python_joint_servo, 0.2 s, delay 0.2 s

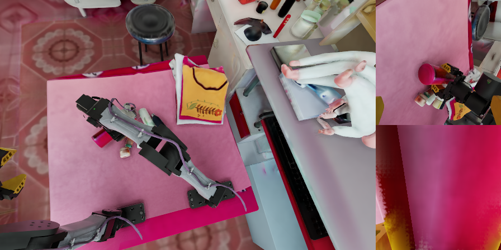R joints 44 139 119 -63 1 103, 360 160 27, 11 8 -99, -84 -52 -14, 66. L joints 66 100 88 -85 49 3, 235 408 204, 66 -38 -65, 61 -25 76, 93. Camera 87 -19 776, 29 -17 -94, -22 -97 11
right.servo_j([0.775, 2.427, 2.083, -1.095, 0.021, 1.792])
right.gripper.move(0.066)
left.servo_j([1.145, 1.738, 1.533, -1.475, 0.852, 0.055])
left.gripper.move(0.093)

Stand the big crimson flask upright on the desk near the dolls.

right.servo_j([0.760, 2.341, 2.134, -1.272, 0.061, 1.774])
right.gripper.move(0.025)
